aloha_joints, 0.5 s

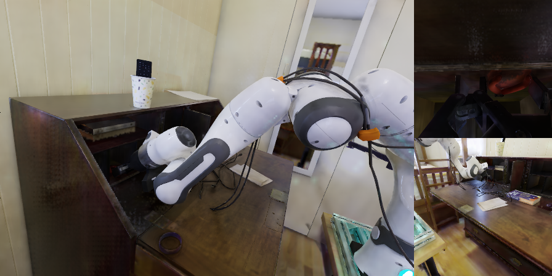R joints 23 63 -22 -85 12 193 17, 859 63 13, 76 -10 -64, 13 99 0, 57. Camera 366 587 421, 31 -90 -32, -91 -38 17
[0.409, 1.100, -0.386, -1.476, 0.208, 3.368, 0.303, 0.64]

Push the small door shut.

[0.398, 1.100, -0.370, -1.472, 0.215, 3.375, 0.276, 0.64]
